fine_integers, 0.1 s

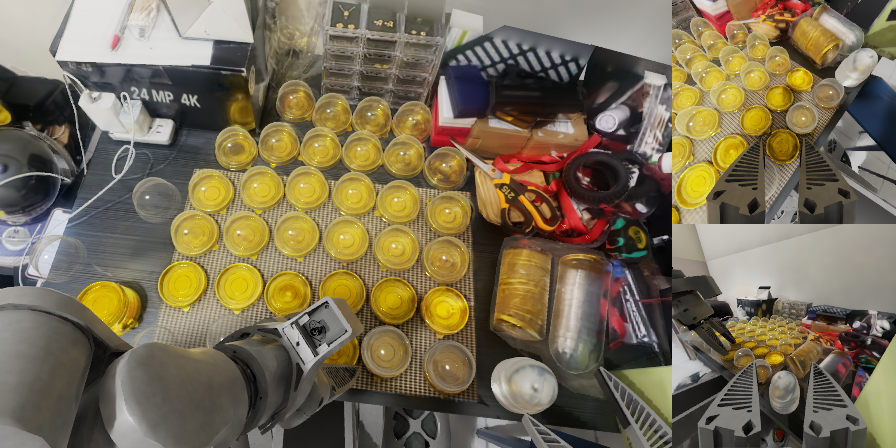R 360 -283 111, 82 42 -38, 46 -89 -1, 91. L 426 -24 42, 23 -35 -91, -83 -56 1, 65. Camera 365 -18 611, 38 -2 -93, 0 -100 2
35959,-28274,11068,-23391,-5581,-15736,9148,42598,-2442,4202,25502,-13444,5516,6537

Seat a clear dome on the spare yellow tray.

35979,-28289,11060,-23411,-5580,-15725,9166,42737,-2450,7371,25504,-13467,5642,7026
